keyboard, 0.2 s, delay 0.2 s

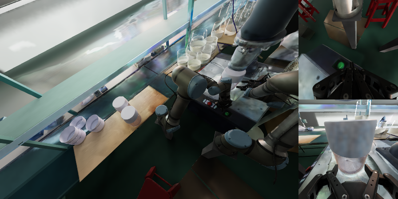R 696 858 661, -52 43 74, 81 0 58, 88. L 487 944 443, 2 91 -42, -92 17 34, 0. Camera 966, -20 79 58, 97 25 0

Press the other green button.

L> d7 f5 w5
